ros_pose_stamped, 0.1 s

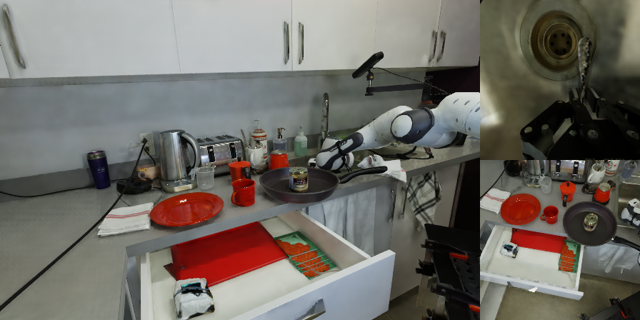R 637 -521 16, 26 -5 -96, -73 64 -24, 21. Camera 355 708 568, 51 -82 -26, -86 -51 -7
pose: {position: {x: 0.6372, y: -0.5211, z: 0.0164}, orientation: {x: -0.418, y: 0.898, z: -0.081, w: 0.109}}
gripper: {position: 0.0213}

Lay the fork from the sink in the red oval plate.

pose: {position: {x: 0.6361, y: -0.5195, z: 0.0176}, orientation: {x: -0.418, y: 0.898, z: -0.081, w: 0.109}}
gripper: {position: 0.0000}
